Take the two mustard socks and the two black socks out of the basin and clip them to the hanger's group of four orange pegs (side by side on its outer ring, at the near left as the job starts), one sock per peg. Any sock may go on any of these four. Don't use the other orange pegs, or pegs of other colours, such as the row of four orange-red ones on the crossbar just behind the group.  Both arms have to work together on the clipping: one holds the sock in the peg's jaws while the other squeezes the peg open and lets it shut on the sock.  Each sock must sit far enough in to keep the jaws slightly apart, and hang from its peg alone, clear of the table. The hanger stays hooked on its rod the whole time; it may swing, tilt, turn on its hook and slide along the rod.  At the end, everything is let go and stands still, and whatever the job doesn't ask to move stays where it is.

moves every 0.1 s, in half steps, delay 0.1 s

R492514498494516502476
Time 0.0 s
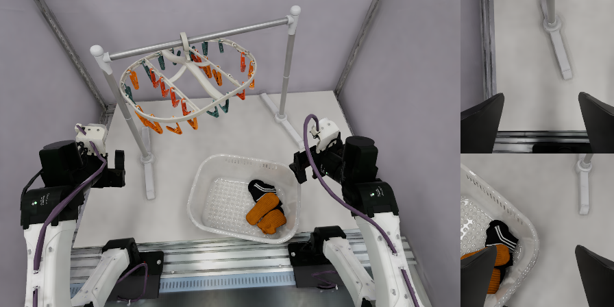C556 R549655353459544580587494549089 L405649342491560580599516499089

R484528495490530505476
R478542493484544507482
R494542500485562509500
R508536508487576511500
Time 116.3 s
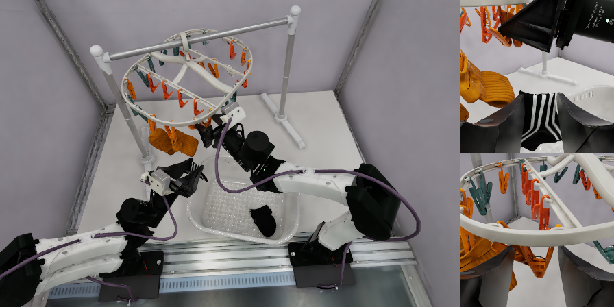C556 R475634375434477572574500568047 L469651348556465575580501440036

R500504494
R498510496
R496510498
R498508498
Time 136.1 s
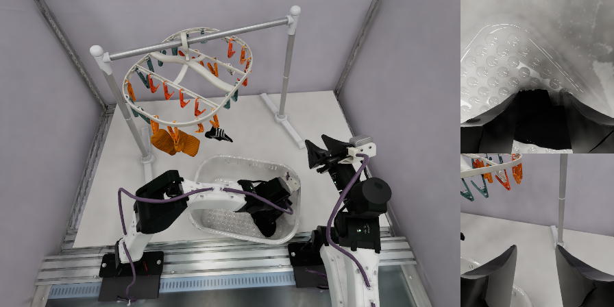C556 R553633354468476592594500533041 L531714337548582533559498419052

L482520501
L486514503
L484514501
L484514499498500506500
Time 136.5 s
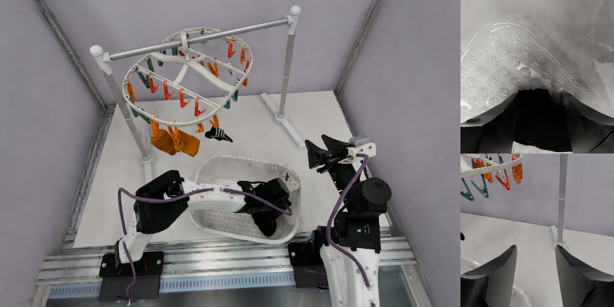C556 R553633354468476592594500533041 L530715337548581533559498419052

L484514499498500506500
L484514499498500506500
L484514499498500506500
L482502501498500506500
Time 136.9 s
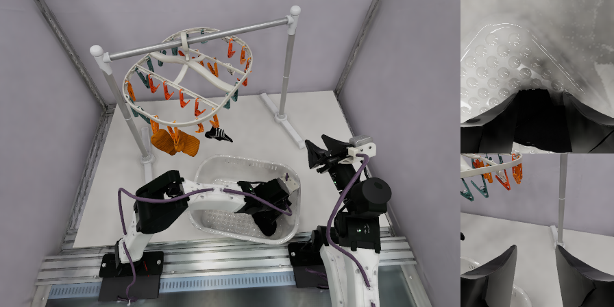C556 R553633354468476592594500533041 L530715337548581534559498420052

L480490503498500508500
L476490505498500508500
L474490506498500508500
L474496506498500508500
L474502506498500508500
L474502506498500508500
L474508505498500508500
L474514505498500508500
L474514505498500508500
L474514505498500508500
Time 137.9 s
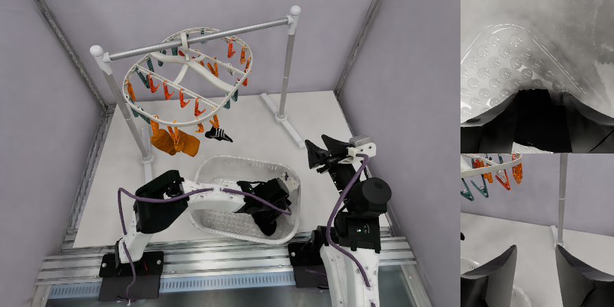C556 R553633354468476592594500533041 L530715338548581534560498420052

L474514505498500508500
L474514505498500508500
L474514505496500508500
L474514505495500510500
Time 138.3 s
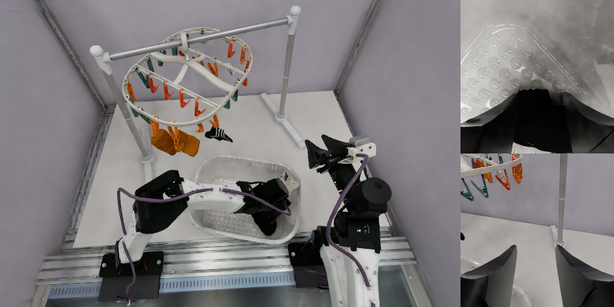C556 R553633354468476592594500533041 L530715338549580534560498420052

L474514505495500510500
L474514503495500510500
L474514503495500510500
L474494503495504510500
L474476503495508510500
L476466505495508510500
L478458507497506510500
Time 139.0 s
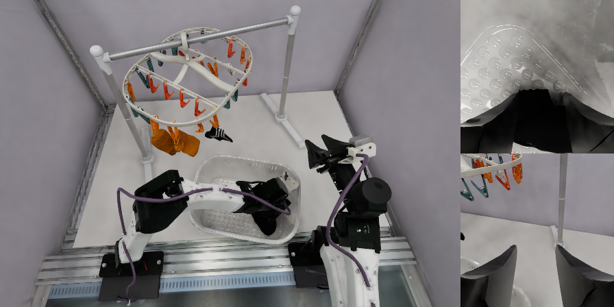C556 R553633354468476592594500533041 L530715338549580534559498419052

L484462505498504508500
L490464503
L498470502
L502476504
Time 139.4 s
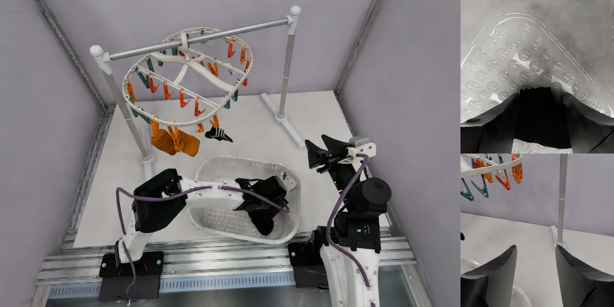C556 R553633354468476592594500533041 L527715339544584532559500419052

L506482506500504494500
L508486506500504494500
L508492506500504494500
L508496506500504496500
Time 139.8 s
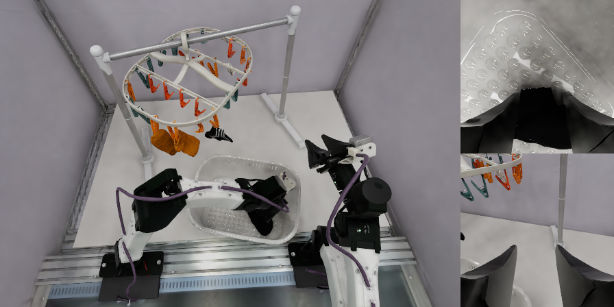C556 R553633354468476592594500533041 L527716339544584532559500419052

L508502504
L508508504
L506508504
L504506504
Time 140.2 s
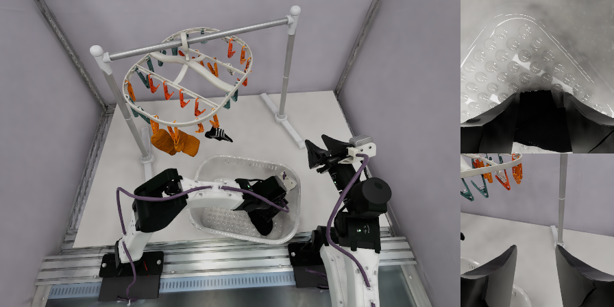C556 R553633354468476592594500533041 L527716339545583533559500419052

L500506502
L500506502
L498506502
L498506502
L498506502
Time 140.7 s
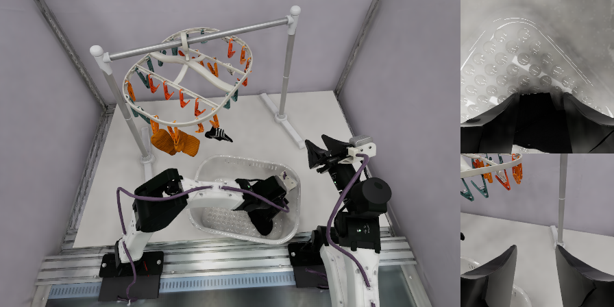C556 R553633354468476592594500533041 L528716339546582533558499419052

L498506500
L498506500
L498506500
L496506500
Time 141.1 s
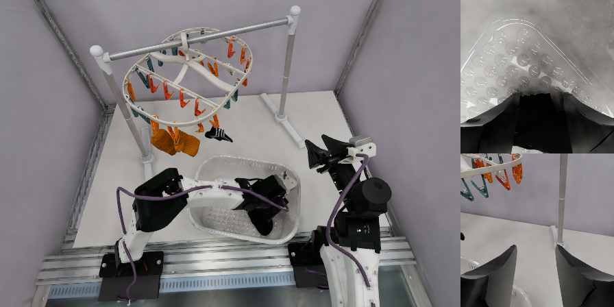C556 R553633354468476592594500533041 L528716339547582531557499418052

L496506500
L496506500
L496506500
L496506500
L494500498
L492494498
L488492495
L482492493
L482496493
L482498493
L484502493
L484506493
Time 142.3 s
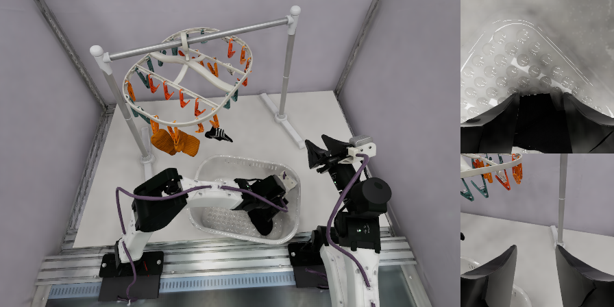C556 R553633354468476592594500533041 L528716339548582532557498418052

L482508493500500504496
L482508493
L482508493500500504460
L482508493498498506460
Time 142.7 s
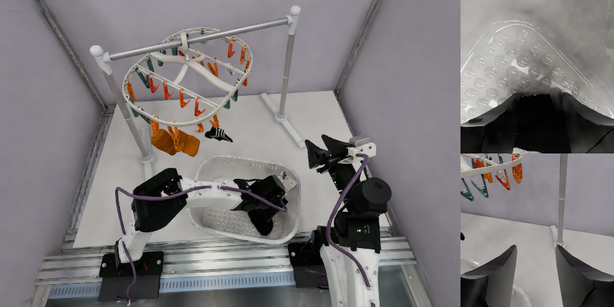C556 R553633354468476592594500533041 L528716339549581532557498418045

L480508491498498506460
L480508491498498508461
L480508491498498508461
L480508491498498508462
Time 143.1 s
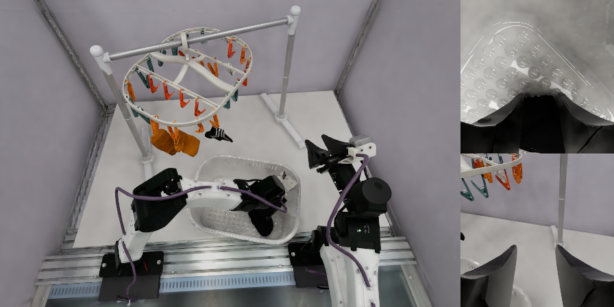C556 R553633354468476592594500533041 L529716339550581532557498418039

L480508491498498508490
L480508491498498508490
L480508493498498508490
L480508491498498508490
L480508491498498508490
L480508491498498508490
L480504491498498508490
L480502491498498508490
L472476492500498504490
L462452492502498502490
L452426491504498498490
L450400495506498494490
L458374504513498485490
L469354510519496475490
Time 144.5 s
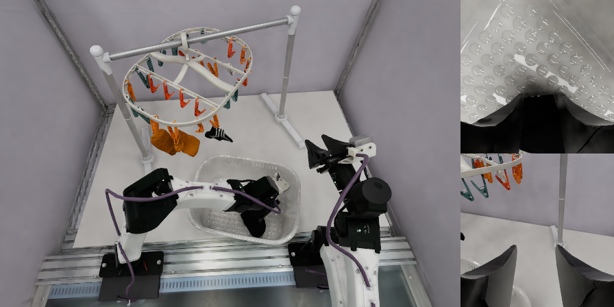C556 R553633354468476592594500533041 L521713337546583531557500418038

L479366511520496473490
R478502497500496500500 L477370513522496471490
R456504495500492500500 L473376514524496469490
R440506493500490500500 L465374514526496465490
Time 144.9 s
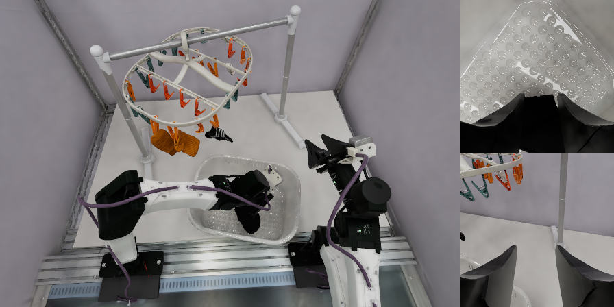C556 R551633354464476590593500537041 L515700337551578537558500418038

R454512499498500500500 L469360518530496460490
R473516510496512500500 L475348521533496456490
R477520519496516498500 L477346523533496456490
R493520522496518498500 L489376519526496463490
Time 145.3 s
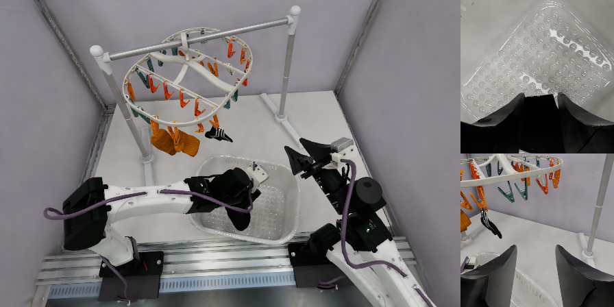C556 R537632350451474583586499551041 L507689338558569544558502419038

R485522519496516498500 L485382519526496465490
R477524519498512498500 L479382517526496465490
R455526511498504498500 L465374514526496463490
R465526512 L477380513524496463490
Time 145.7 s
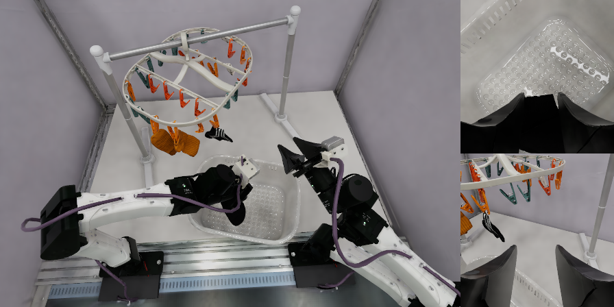C556 R532632350451475584587499550041 L502679339564559549559503419038

R465524512498504498500 L473374514526496459490
R459518512500500502500 L467380512528496460490
R450518507500496502500 L459390512528496464490
R431526508498492500500 L445384511533496456490
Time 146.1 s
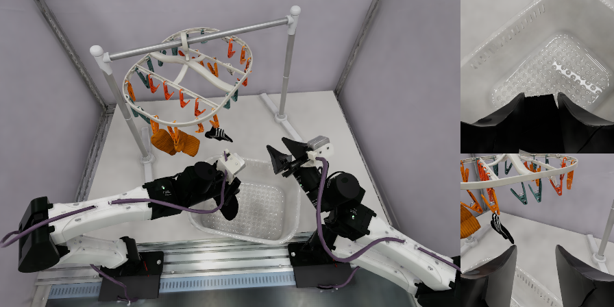C556 R525633351449475583585499552041 L496669340569548555561503421038

R425524510500490500500 L439384511537496450490
R443518509500492500500 L449402509533498456490
R441516511502492502500 L446410507535500454490
R437510510502490504500 L444416505537502450490
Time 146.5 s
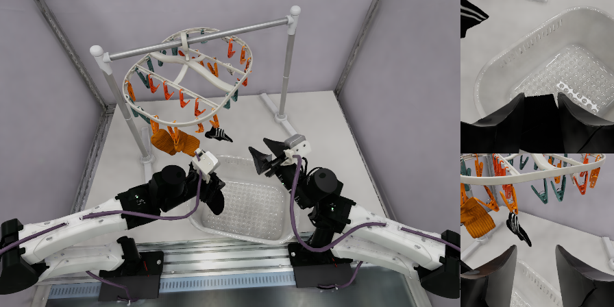C556 R512636353444478580582498557041 L485661342572529563565504424038

R444502505504488506500 L448432501533504456490
R431506508502486504500 L442426499537504454490
R430492504504482506500 L444416497541506450490
R442478501505484510500 L450426495539506456490
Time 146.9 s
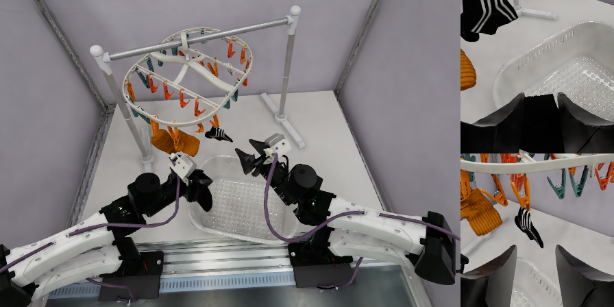C556 R503641356440482578580496560041 L475662344572515567568502427038

R436468500505482514500 L444426491541508454490
R438468498505482514500 L453420487541510456490
R438464498505482516500 L451428487540510458490
R456470497503486514500 L473430480532512466490
